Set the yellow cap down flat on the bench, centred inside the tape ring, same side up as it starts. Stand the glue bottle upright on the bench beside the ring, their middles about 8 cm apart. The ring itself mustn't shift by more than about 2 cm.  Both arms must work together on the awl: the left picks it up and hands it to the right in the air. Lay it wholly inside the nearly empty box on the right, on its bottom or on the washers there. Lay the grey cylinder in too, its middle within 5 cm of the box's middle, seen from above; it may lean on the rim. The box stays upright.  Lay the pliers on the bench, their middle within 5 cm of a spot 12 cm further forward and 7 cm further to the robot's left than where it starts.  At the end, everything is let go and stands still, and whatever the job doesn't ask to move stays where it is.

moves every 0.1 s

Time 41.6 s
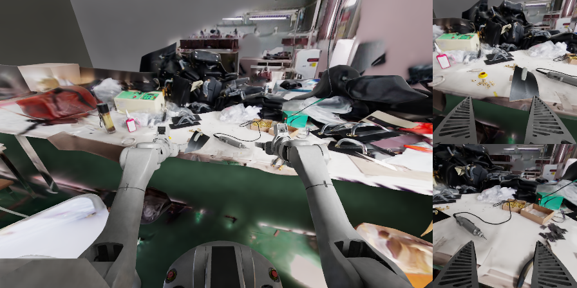C531 R569612442501543590600497500119e559590285 L451613439497545589600503502119e442589283 E500530

R503501493 L494502494497503501500 B500500498 E499498
R506503486500501501500 L489504489494506502500
R511508474500502501495 L479504482491510503495
R513511467500503502495 L473504477489512504495
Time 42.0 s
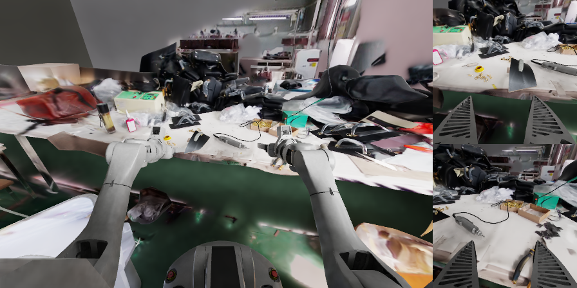C531 R572612436502542591600498498115e560592280 L447616433506553584599504490115e433586283 E500530

R509511476 L476501485493507504500
R508511476499502501495 L477501486493507504500
R511510470500502502495 L480504481491511503500
R510510472 L476504484492508504500
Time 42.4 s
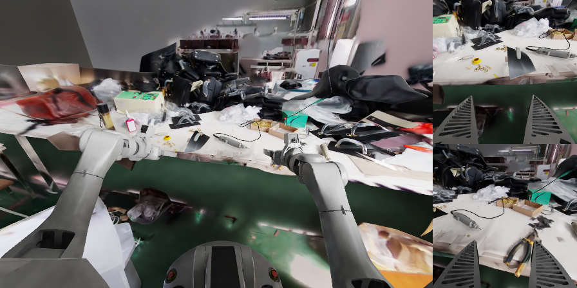C531 R576615426504542591600500495109e560595270 L439617426514563577597507477114e418578284 E500530

R509511471499502501500 L474505482492508505495
R509510469499503501500 L476507477490511504495
R509511472498503502500 L473505481492508504493
R509512472498502502495 L471504481493508504490
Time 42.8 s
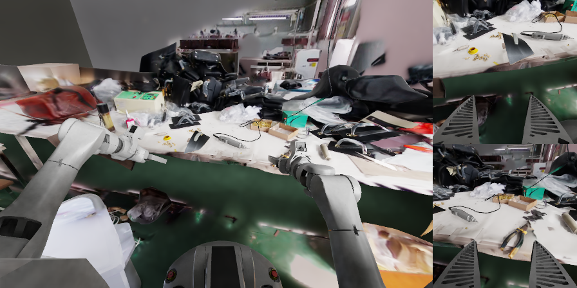C531 R580617416507543590600501492108e559597261 L431620418521572566593507463103e406567284 E500530

R509510470498502501495 L474506476492510504492
R508511470497502501494 L471504478493509504500
R507511472497503501493 L472503478493509504494
R507511472497503501494 L472504476493509504495
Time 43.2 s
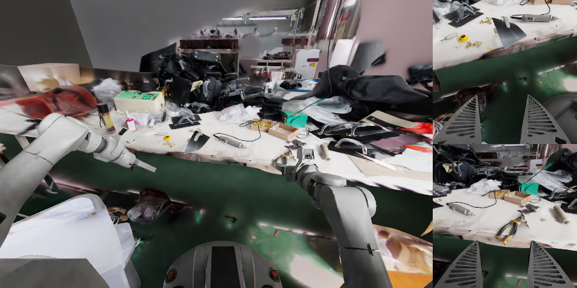C531 R583620406509545589599502489098e558598253 L422623408526580554586506450093e397556282 E500530

R508511470497503501500 L469503475493509504500
R506508480498502501500 L480501485496506503500
R505509480498502501500 L480500485497505503495
R506509476497503500500 L480504477496507503495
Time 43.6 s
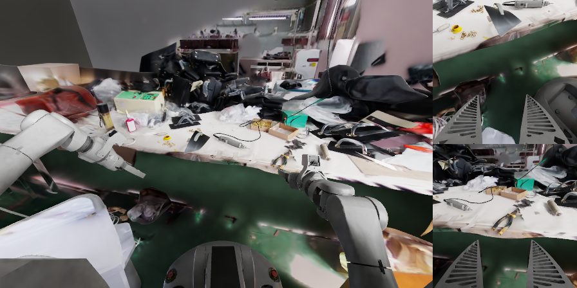C531 R585622398511547587599502486097e557598247 L414624400527584546581506441088e393548280 E500530

R507511472497504500500 L473506472495508503494
R505508479498502500500 L480506479496506502500e491479493
R505508479497502501495 L480506479497505503492e491479491
R506508476497503500495 L475502477498506504493
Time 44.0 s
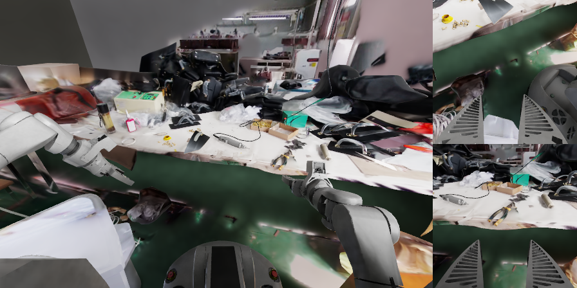C531 R588625390514550585598502483093e555597241 L406626391528588539575505434079e389540276 E500530

R507510472496504500494 L473505472497507504500
R505508479497503500500 L482507478497505502500
R503507481497502500495 L483506478498504502495
R503507481497502500500e502498486 L483505477498504502495
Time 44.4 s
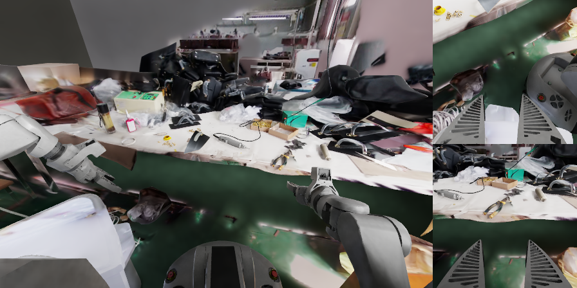C531 R590627382517553583598501479087e554596236 L399628382528590534570506429073e387536272 E500530

R503507481497502500500e503498486 L483506476498504503500
R502506485 L487505480499503502500e496487489
R502505488 L490505484499502502500
R502504490499501500500 L490504487499502502495
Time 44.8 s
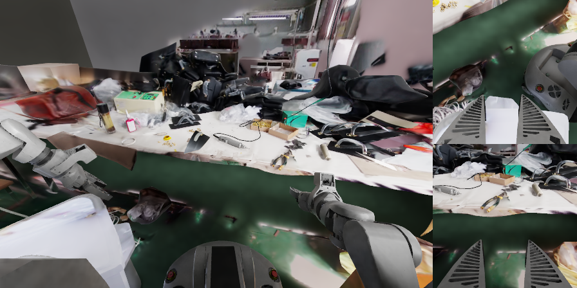C531 R591629377519555581597501477086e554596232 L394629375526591532567506426070e386532267 E500530

R502502492 L494503490499502501495
R501502494 L495502492
R501502494499501500500 L496501493500501500500
R501501495 L495502493
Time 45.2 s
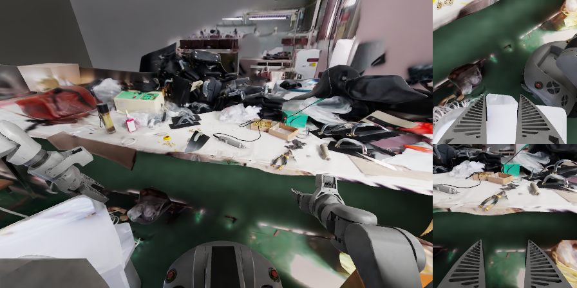C531 R591630375520556581597501476086e554595230 L392630372526591531566506425066e385530266 E500530

R501502494 L494502493500501501500
R501503494499501501500e505500496 L494502493
R500502496e506501498 L497501496e500506497
R502500497 L499502498e500508498
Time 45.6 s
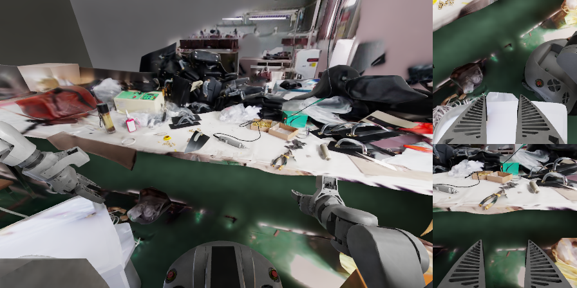C531 R591630374520556580597501475086e555595229 L390629371525591531565508424066e385529264 E500530

R502501498 L502505496
R501501498 L500503497
R501501498
R501501498
R501501498
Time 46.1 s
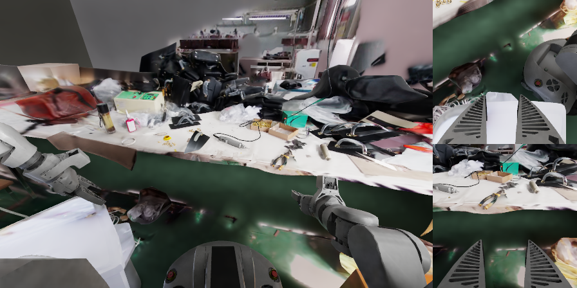C531 R591630373520557580597501475086e555595229 L390630370526592531565507424066e385531264 E500530

hold
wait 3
B505501498
B510503496
B514504494
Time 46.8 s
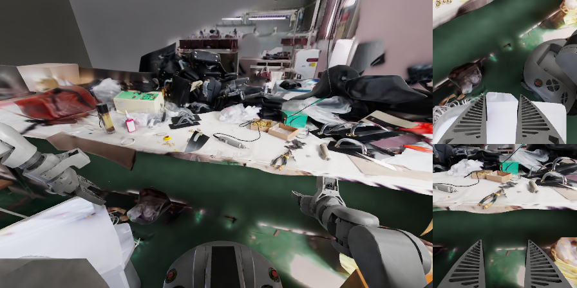C531 R591631373520557580597501475086e555595229 L390630370526592531565507424066e385531265 E500530

B518505493
B520506492
B521507492
B521507492
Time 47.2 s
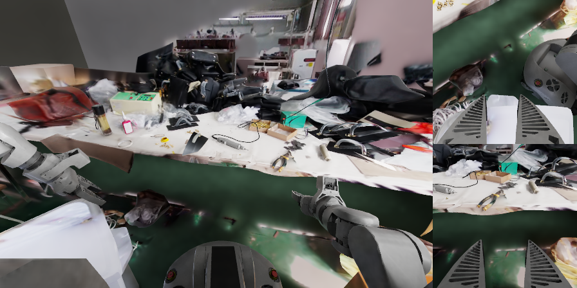C531 R585633370521557580596501473086e547598227 L384633370526592530564507423066e377533265 E500530

B521507491
B521507492
B521508492
B521508491
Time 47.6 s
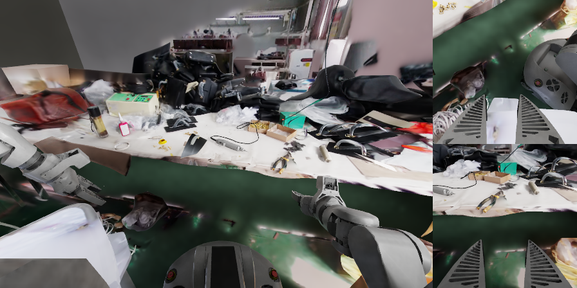C531 R586633370522557579596501473086e546597227 L385632371526592530563507423066e377532266 E500530

B521508492
B522508492
B522507492
B522507492
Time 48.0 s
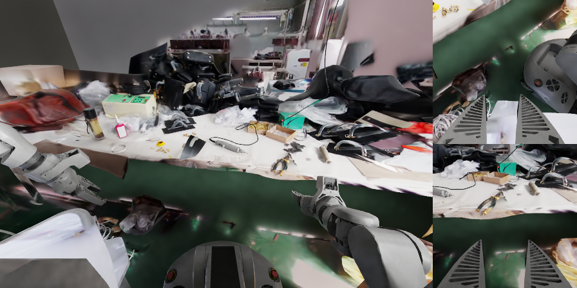C531 R587632370520557580597501474086e550597226 L386632368526592531565507424066e380532262 E500530

B521507491
B521508492
B521508492
B521508492
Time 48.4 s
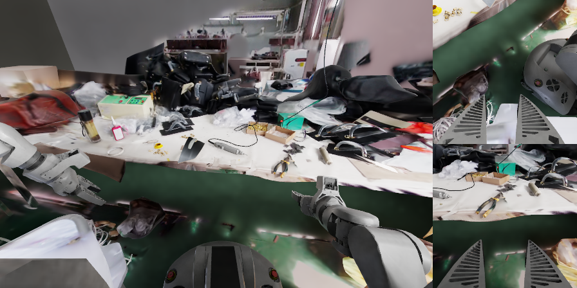C531 R588628372520557580597501475086e553592228 L387627368526592531565507425066e383528262 E500530

B521508492
B521507492
B521507492
B521507491
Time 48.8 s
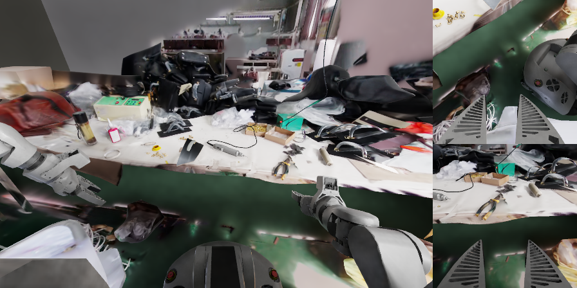C531 R586632370521557580597501474086e549597227 L385631369526592531565507424066e379532263 E500530

B521507491
B521508491
B521508492
B521508492
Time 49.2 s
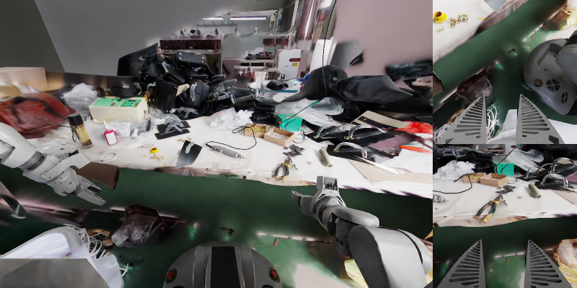C531 R584635370521557580596501473086e546600226 L383635370526592530564507423066e376535265 E500530

B521508492
B521508492
B521508492
B521507492
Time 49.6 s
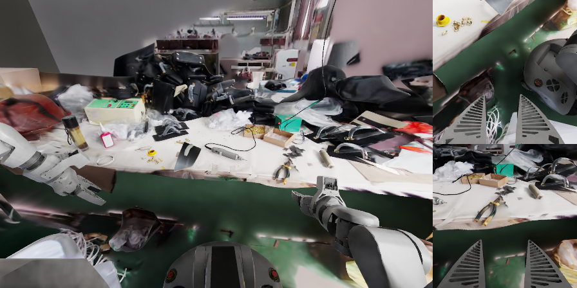C532 R585634370521557580596501473086e546599227 L384634370526592530564507423066e377534265 E500530

B521507492
B521507492
B521508492
B521508492
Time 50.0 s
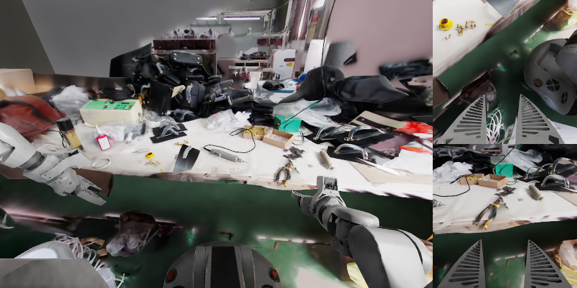C531 R588632369521557580596501474086e550597225 L387632369526592530564507424066e380532263 E500530

B521508491
B521508491
B521508492
B521507492
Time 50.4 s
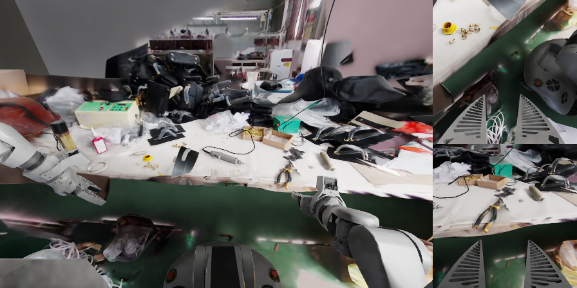C531 R584631372521557580596501473086e546596229 L383631373526592530564507423066e376531267 E500530

B521507492
B521507492
B521508492
B521508492
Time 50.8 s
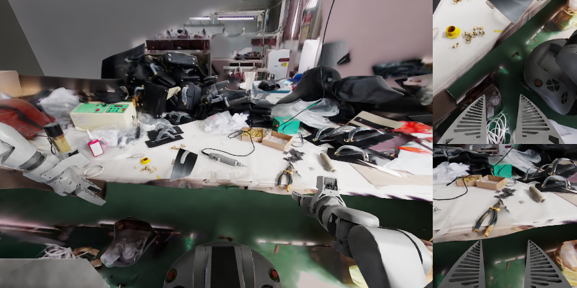C531 R588637371522557579596501473086e548602228 L386636372526592530563507423066e379537267 E500530

B521508492
B521508491
B521508491
B521508491
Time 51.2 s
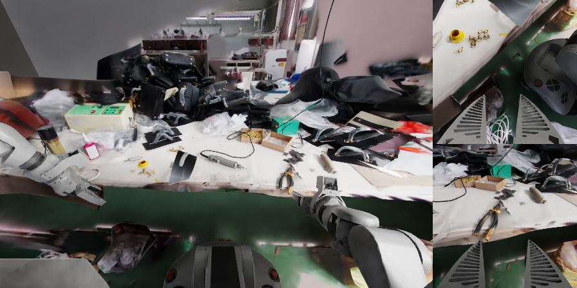C531 R586633371521557580596501474086e548598227 L385632370526592530564507424066e379533265 E500530

B521508492
B521507492
B521507492
B521507492
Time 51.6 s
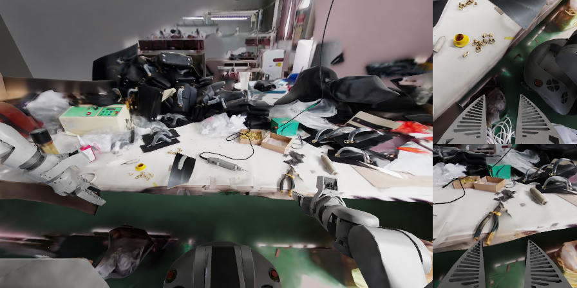C530 R582631371521557580596501473086e543596227 L381630371526592530564507423066e374531265 E500530

B521508492
B521508492
B521508492
B521508492
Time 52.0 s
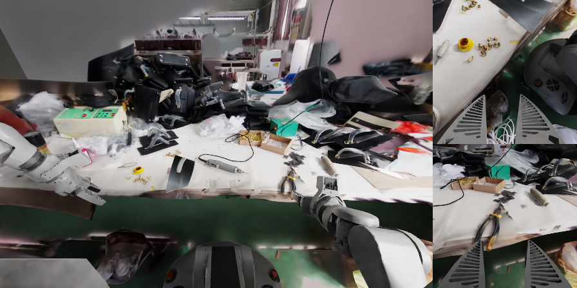C531 R587632371521557580596501474086e549597227 L386632371526592530564507424066e379532265 E500530

B521508492
B521508492
B521508492
B521508492
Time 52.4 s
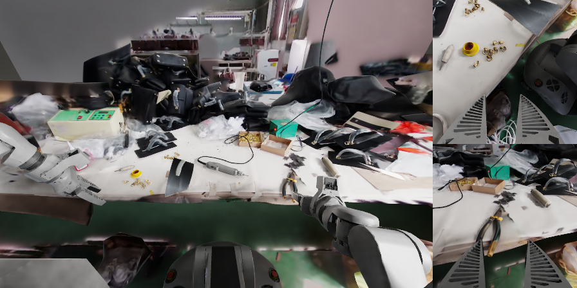C531 R588629372521557580596501473086e549594229 L387629373526592530564507423066e380529267 E500530

B521507491
B521507492
B521507491
B521508492
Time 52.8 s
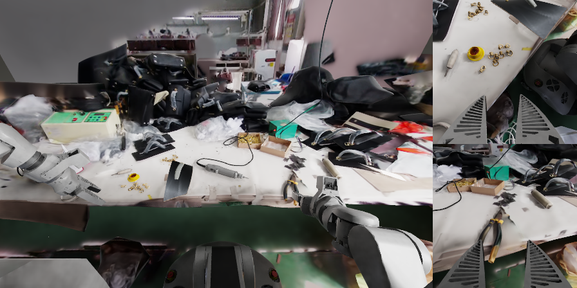C531 R582633372522557579596501473086e542597229 L381632374527592530563507423066e373533268 E500530

B521508492
B521508492
B521508492
B520508492
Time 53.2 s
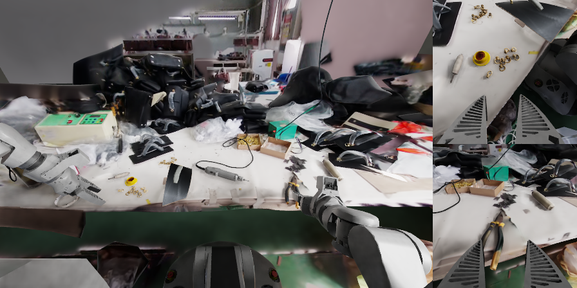C531 R585632371521557580597501474086e547597227 L384631370526592530564507424066e378532265 E500530

B520508492
B520507492
B521507492
B521507491
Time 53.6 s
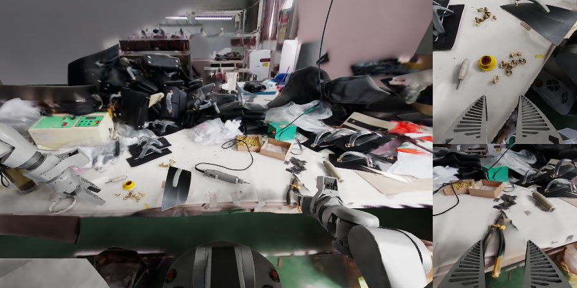C531 R586633372521557580597501474086e548598229 L385633371526592531564507424066e379533265 E500530

B521507491
B521507491
B521507492
B521507492
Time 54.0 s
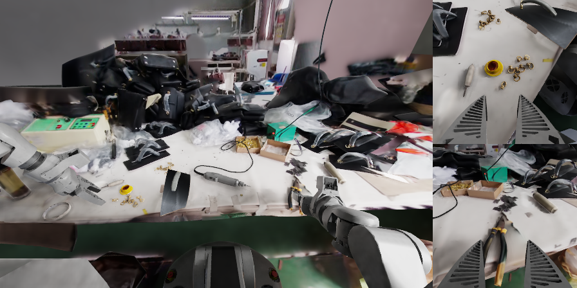C532 R585636368521557580596501473086e546601225 L384635369526592530564507423066e377536263 E500530

B521507492
B521507492
B521507492
B521507492
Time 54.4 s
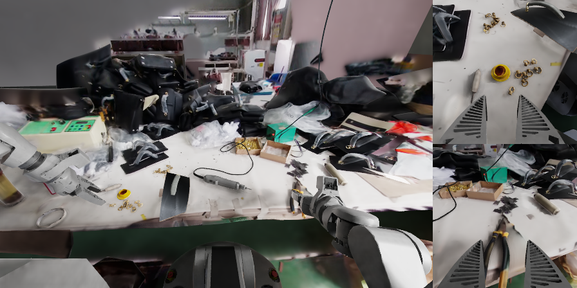C531 R584629367521557580596501474086e546593224 L383628367526592530564507424066e376529261 E500530

B521507492
B521506492
B521506492
B521506492
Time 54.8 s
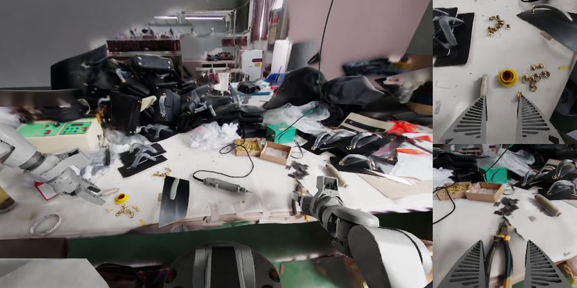C531 R590635371522557579596501473086e551600228 L389635372526592530564507423066e382535267 E500530

B521506491
B521506492
B521506492
B521505492
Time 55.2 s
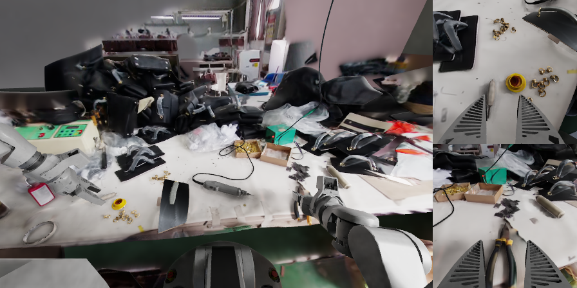C531 R583629371521557580596501474086e545594228 L382629371526592530564507424066e376529266 E500530

B522505492
B522505492
B522504491
B522504492
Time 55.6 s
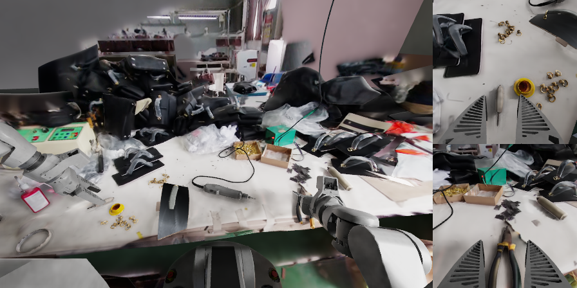C531 R586632373521557580597501474086e549597229 L385632371526592531565507424066e379532265 E500530

B517503494
B512502496
B508500498
hold
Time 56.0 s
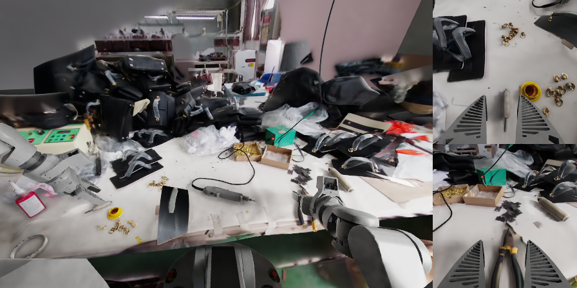C531 R586634374521557580597501474086e549599231 L385634373526592531564507424066e379534267 E500530

hold
hold
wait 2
R504507501500502499495 L504508499499502499495
R507515502500504499495 L509516498499503499495
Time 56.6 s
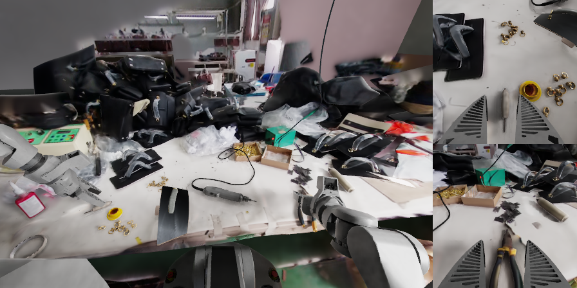C531 R588635375523556580596500472082e548599231 L386636372527592529564506423063e379535268 E500530

R505520504499503500491 L510517501500502499489
R503519506499501500494 L507518503500501499489
R502512508 L505515504500500500489
R503507508 L504510506501500500489
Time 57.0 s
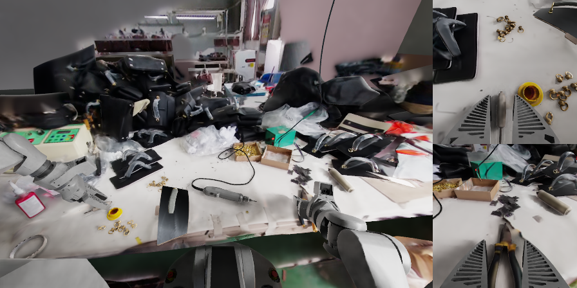C531 R588643376524557578596500471074e548599231 L388642373528592528563505423044e380539270 E500530

R502503506501500500495 L502505503501500500489
R501500504501500500495 L501502501500500500489
R501498502501500500489 L500500501500501500489
R500498502500500500489 L500500501500501500489
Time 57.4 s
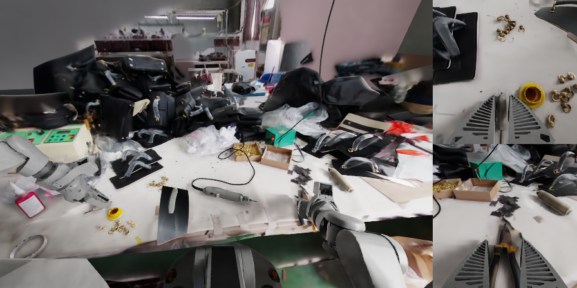C531 R589643377524557579596500471062e548599232 L388643373528592528563505423025e380540270 E500530

R500499501500500500489 L500500501500500500489
R500499501500500500489e504501501 L500500500500500500489
R500499501500500500489 L500500500500500500492
R500499501500500500489 L500500500500500500493
